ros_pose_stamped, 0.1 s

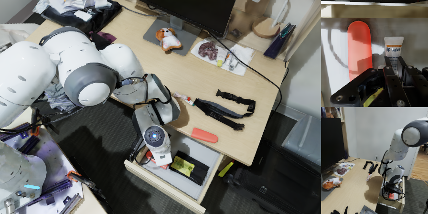R 462 -196 -154, 18 8 -98, 94 29 20, 14. Camera 231 -433 931, 30 34 -89, 74 -67 0
pose: {position: {x: 0.4616, y: -0.1959, z: -0.1539}, orientation: {x: 0.589, y: 0.802, z: 0.085, w: 0.051}}
gripper: {position: 0.0142}

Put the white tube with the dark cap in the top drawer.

pose: {position: {x: 0.4716, y: -0.2007, z: -0.1876}, orientation: {x: 0.588, y: 0.802, z: 0.085, w: 0.062}}
gripper: {position: 0.0000}
